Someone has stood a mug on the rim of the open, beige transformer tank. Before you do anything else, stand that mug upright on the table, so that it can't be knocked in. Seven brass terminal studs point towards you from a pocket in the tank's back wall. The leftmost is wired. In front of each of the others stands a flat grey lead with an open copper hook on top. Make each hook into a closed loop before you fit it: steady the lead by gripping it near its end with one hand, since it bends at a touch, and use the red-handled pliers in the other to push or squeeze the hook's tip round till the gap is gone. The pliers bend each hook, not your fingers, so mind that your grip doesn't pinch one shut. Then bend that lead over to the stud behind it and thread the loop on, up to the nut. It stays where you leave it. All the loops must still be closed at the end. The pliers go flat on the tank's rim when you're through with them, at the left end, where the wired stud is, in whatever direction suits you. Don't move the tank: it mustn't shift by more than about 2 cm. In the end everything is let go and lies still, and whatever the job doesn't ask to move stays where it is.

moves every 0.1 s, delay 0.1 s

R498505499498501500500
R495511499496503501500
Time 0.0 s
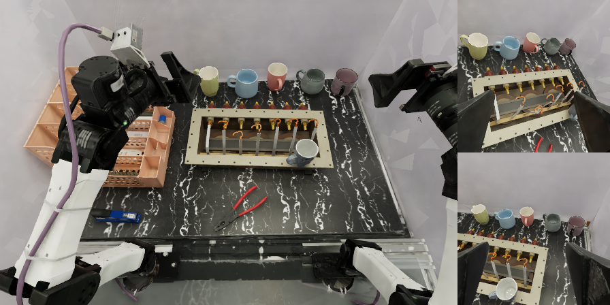C559 R577589347484502599599506516092 L468599361542513590586461466091

R490524497491507501500
R486536495487510502500
R492533497488511502500
R498537497487515502500
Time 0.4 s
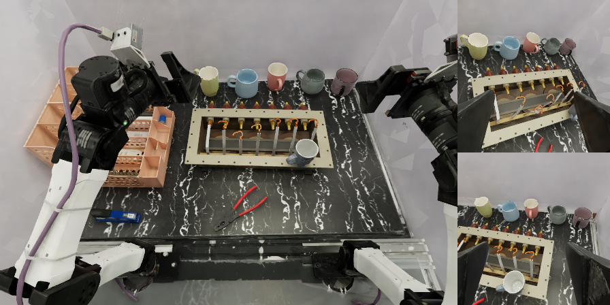C559 R570597345485512598599509514092 L468599361542513590586461466091

R500538497486518501500
R498537497487516501500
R496539495486517501500
R498542497485520502500
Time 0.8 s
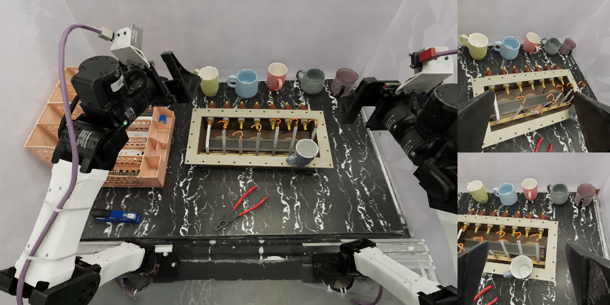C559 R566605344493522597599511505092 L468599361542513590586461466091

R498539497486518502500
R495543498484518501500
R496546497484519501500
R495540495486517501500
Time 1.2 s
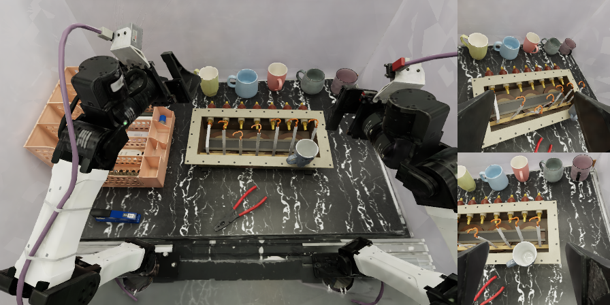C559 R562616344504537593599512491092 L468599361542513590586461466091

R493542494486517501500
R495543493485518501500
R495538493487516500500
R494539492486516500500
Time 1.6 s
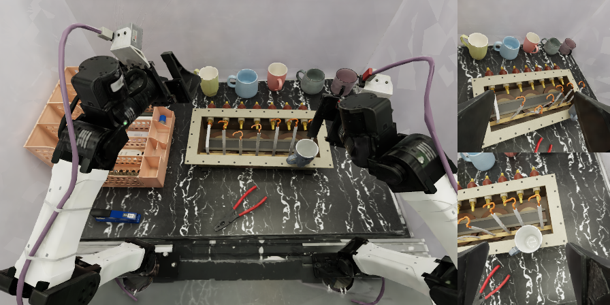C559 R555631344515553583597510476092 L468599361542513590586461466091

R493538491486517501500
R495531490489515501500
R493531490489516501500
R493528491490515501500
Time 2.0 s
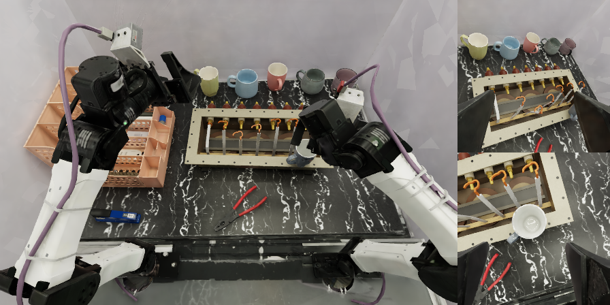C559 R551643342523566572593507464092 L468599361542513590586461466091

R493525492490515501500
R494522493491513500500
R495517493493511501500
R495513492494509501500
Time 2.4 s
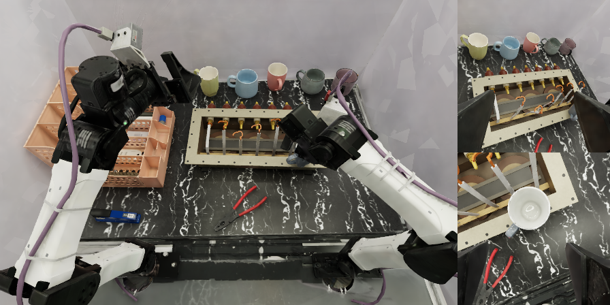C559 R548651341530572562589503454092 L468599361542513590586461466091

R495511493495507501500
R495509494495506500500
R496507494496504500500
R497505494496503500500
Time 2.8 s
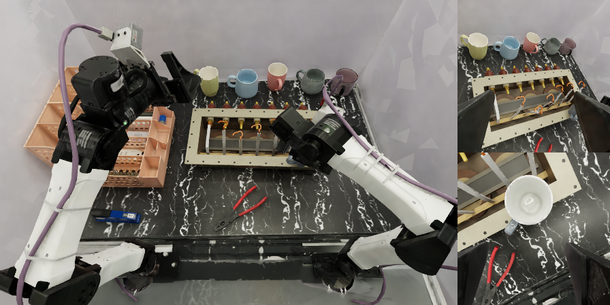C559 R546656341533576556585502448092 L468599361542513590586461466091

R497504494496503500500
R498505494496503499500
R497505495496503499500
R498502495497502499500
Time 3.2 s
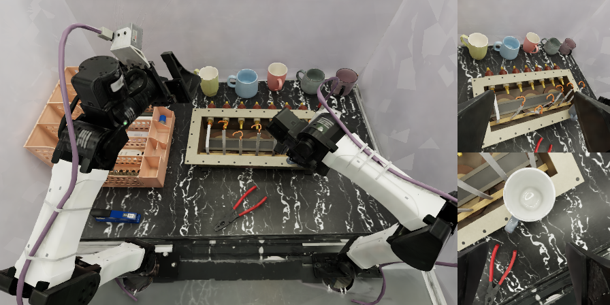C559 R545658340534578553584501445092 L468599361542513590586461466091

R500499496
R501497496
R501496496
R502496497
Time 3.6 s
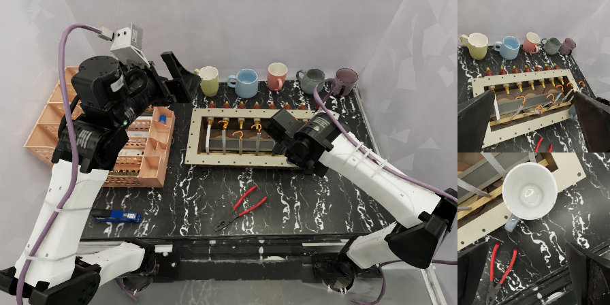C559 R545659340533579552583501445092 L468599361542513590586461466091

R502496497
R501496497
R501498498
hold
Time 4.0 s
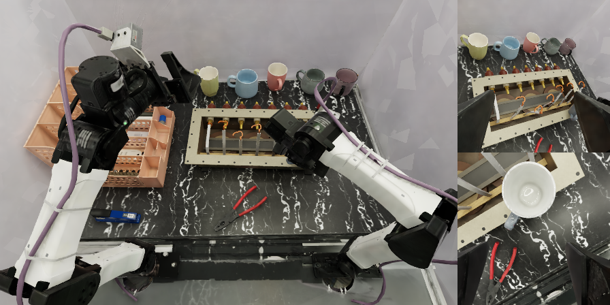C559 R544658339534579552584500445092 L468599361542513590586461466091

hold
hold
hold
hold
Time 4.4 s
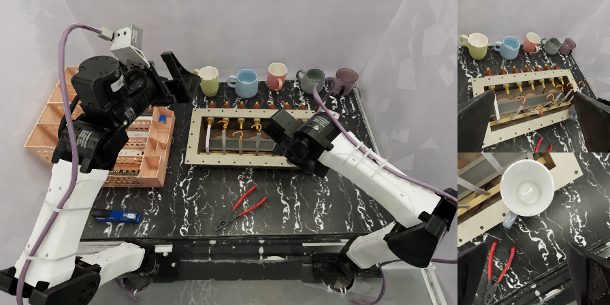C559 R545658339534579551583499445092 L468599361542513590586461466091

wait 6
R502503504
R504506506
R507515513
R511524519
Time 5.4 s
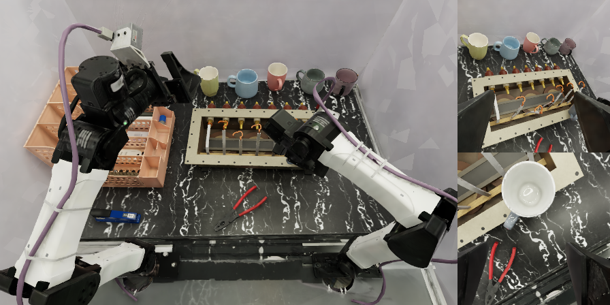C559 R544658340534578552583501445092 L468599361542513590586461466091

R516532522
R514530522
R508525520501497502500
R504520517501496503500
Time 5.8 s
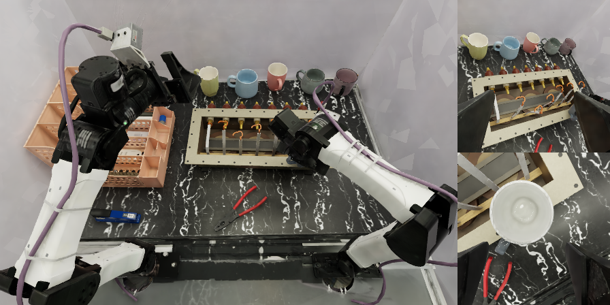C559 R550668346537578551582498443092 L468599361542513590586461466091

R502517514501496503500
R502515511500497503500
R502514508500497504500
R501513506499498504500
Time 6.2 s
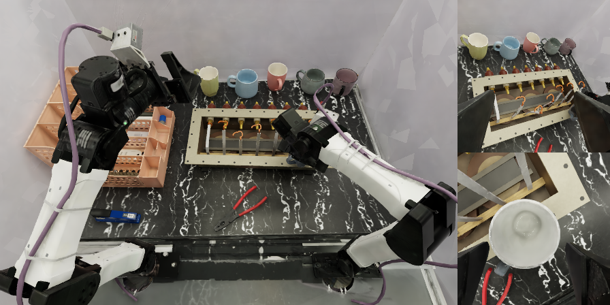C559 R552671350537577552583499444092 L468599361542513590586461466091

R501512504498498503500
R500511504498498503500
R501513504498498503500
R502514503498498503500
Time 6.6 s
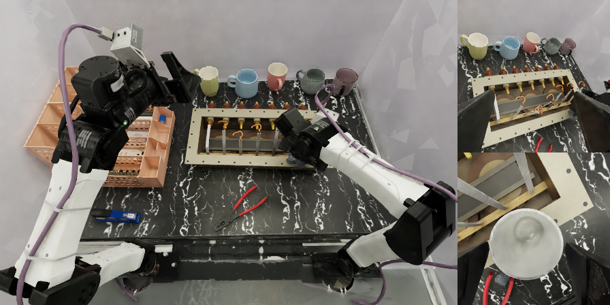C559 R552672351536576553583500444092 L468599361542513590586461466091

R501514501497498502463
R500511500497498502463
R499509499497498503472
R500509498497498502489
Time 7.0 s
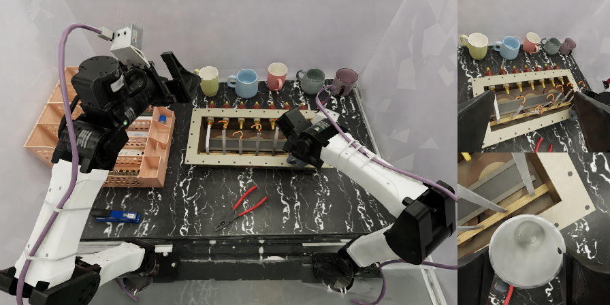C559 R553673352536576553583500444066 L468599361542513590586461466091

R500509498497498502489
R500509498497498502489
R500509498497498502490
R499509497497499502490
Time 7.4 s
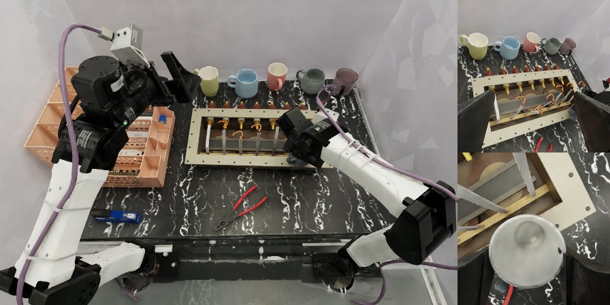C559 R553673353535576554584500445066 L468599361542513590586461466091

R499509497497499502490
R499509496497499502490
R499509496497499502490
R499509496497500502490
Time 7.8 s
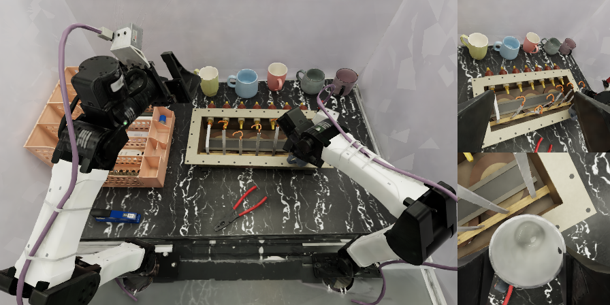C559 R553673353535576554584501446066 L468599361542513590586461466091

R499509496497500502490
R499509496497500502490
R500503495497500501490
R502497494497500501490
R513491486496501501490
R524486478496502501490
R523486478497502501490
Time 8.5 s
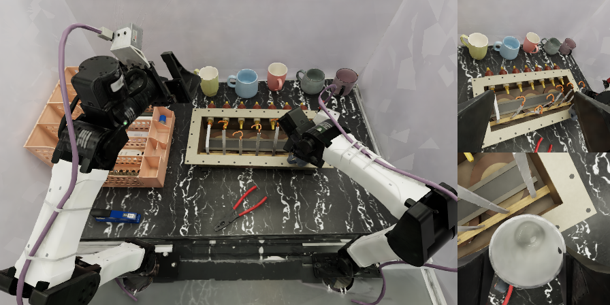C559 R554673352534578553583501445066 L468599361542513590586461466091

R530487474499502500490
R532489474501502500490
R538492471501503500490
R529491479
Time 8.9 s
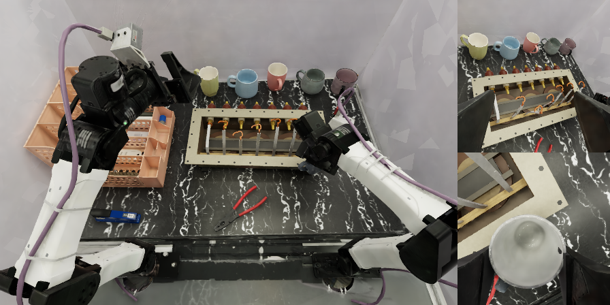C559 R566672342536580549581500441066 L468599361542514590586461466091

R528491480
R528494480502501499490
R535497476
R536503476503502500490
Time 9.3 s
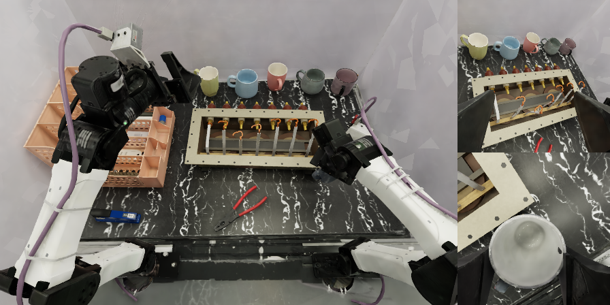C559 R574673336537580547579499439066 L468599361542514590586461466091

R532509479504501500490
R526514484503500500490
R519521491504498500490
R514525498505497500490
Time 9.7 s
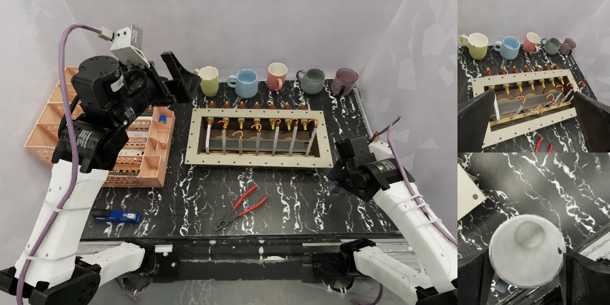C559 R585681326539581543577497436066 L468599361542514590586461466091

R511526502506497500490
R507524506507497500490
R504519511508497500490
R502514514509498501490
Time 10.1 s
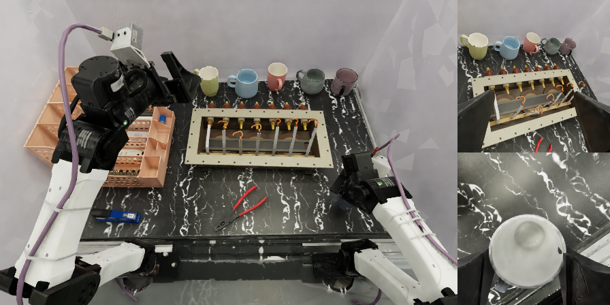C559 R588692322538582542578495438066 L468599361542514590586461466091

R500505515509498501490
R500501516509499501490
R499500516509499500490
R499501515509500500490
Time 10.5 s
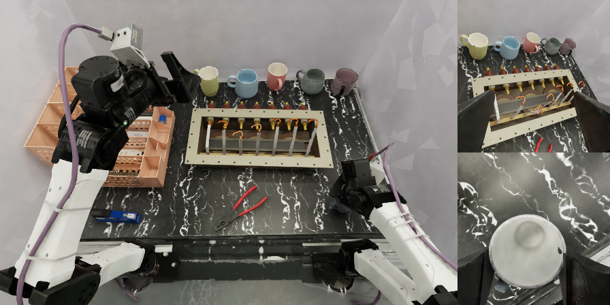C559 R588696323537582544579497438066 L468599361542514590586461466091

R499502513508500500490
R499503511506500500490
R500503508504500500490
R500504506503500500490
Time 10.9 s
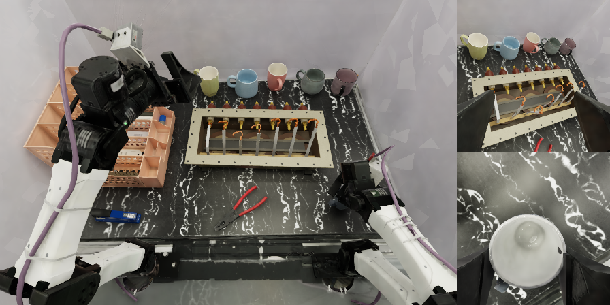C559 R588697325537579548579501438066 L468599361542514590586461466091

R499506504
R499508502
R499508500
R499507498
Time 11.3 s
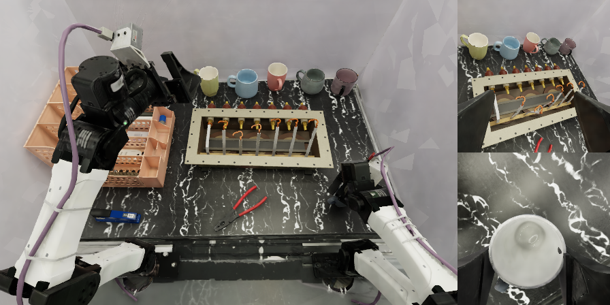C559 R588697327538577551578503438066 L468599361542514590586461466091

R499507497
R499507496
R499507496
R499507496
R499507496
R499507496
R499507496498500500526
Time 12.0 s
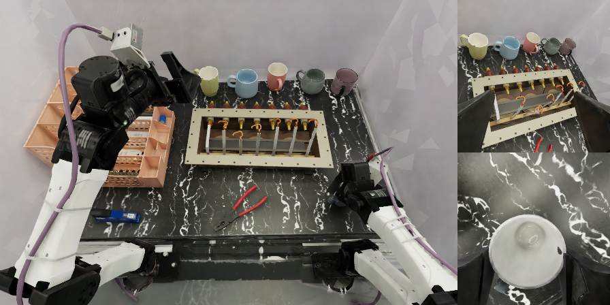C559 R588697327538577551579503438066 L468599361542514590586461466091

R499507496498500500526
R499507496498500500523
R498500501
R498497503
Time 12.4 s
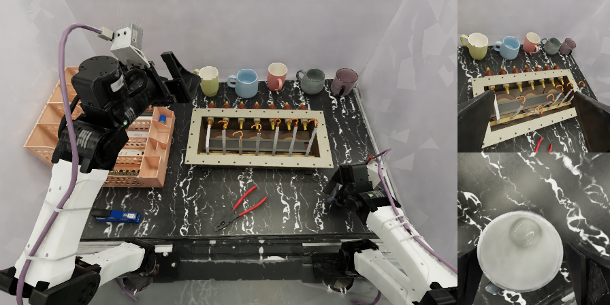C559 R588700325538579549579500438091 L468599361542514590586461466091

R499497503
R499497503
R497489501
R496482500
R492463495
R489447491
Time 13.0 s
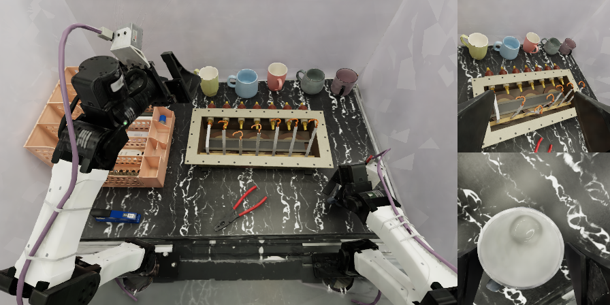C559 R587698324537580548579500438091 L468599361542514590586461466091

R478444485500501501500
R472452476496504501500
R468474469491506501500
R470490466489509500500
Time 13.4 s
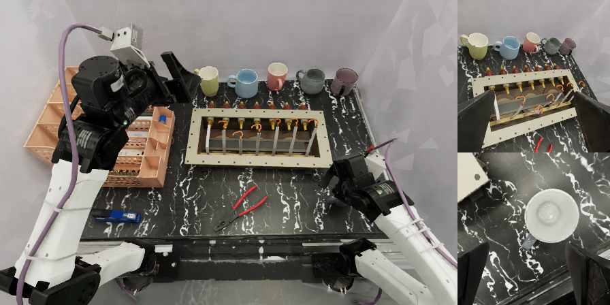C559 R573681322529581551582507443091 L468599361542514590586461466091

R472497468489511499500
R486497477494511498500
R483493484496511500500
R479493487497511501500
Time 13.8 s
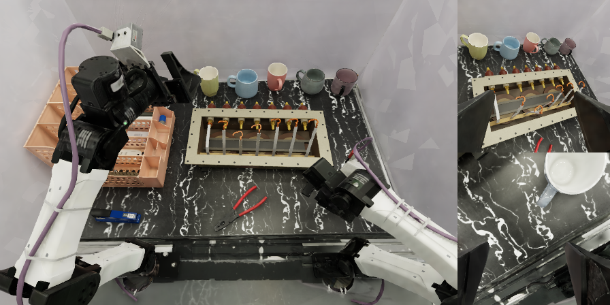C559 R563682315531586541579501438091 L468599361542514590586461466091

R468493486496508502500
R475493489497506502500
R474498491495507503492
R473499491494508504492
